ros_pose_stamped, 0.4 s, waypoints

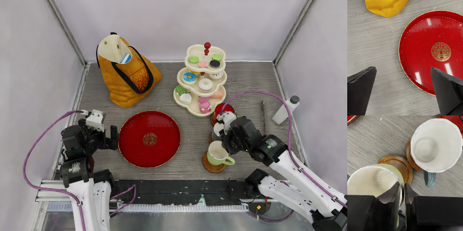R 156 -180 149, 52 37 -77, 57 -82 -1, 6. L 187 292 201, 86 -20 -47, -23 -97 -1, 86. Camera -176 13 961, 50 2 -87, 1 -100 -2
right_pose: {position: {x: 0.1563, y: -0.1796, z: 0.1486}, orientation: {x: -0.899, y: -0.280, z: -0.319, w: 0.105}}
right_gripper: {position: 0.0057}
left_pose: {position: {x: 0.1867, y: 0.2922, z: 0.2012}, orientation: {x: 0.851, y: -0.104, z: 0.512, w: 0.055}}
left_gripper: {position: 0.0864}

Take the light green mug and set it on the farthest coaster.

right_pose: {position: {x: 0.1591, y: -0.1792, z: 0.1485}, orientation: {x: -0.897, y: -0.283, z: -0.324, w: 0.099}}
right_gripper: {position: 0.0000}
left_pose: {position: {x: 0.1618, y: 0.3475, z: 0.2014}, orientation: {x: 0.903, y: -0.022, z: 0.429, w: 0.016}}
